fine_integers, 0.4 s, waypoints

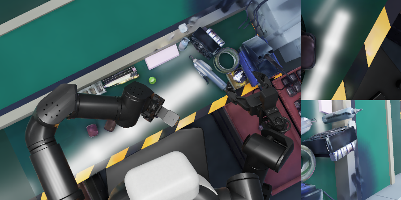R 377 -337 208, 78 22 -58, 27 -96 0, 92. L 284 -25 51, -16 -18 -97, -77 64 1, 51. Camera 263 4 1422, 5 -1 -100, -11 -99 0
37744,-33727,20804,-26693,-3655,-13669,9240,28386,-2478,5073,12408,-26355,1462,5081

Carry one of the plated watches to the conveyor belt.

37744,-33727,20804,-26692,-3655,-13669,9240,29356,-2489,5761,12476,-26313,1494,4421
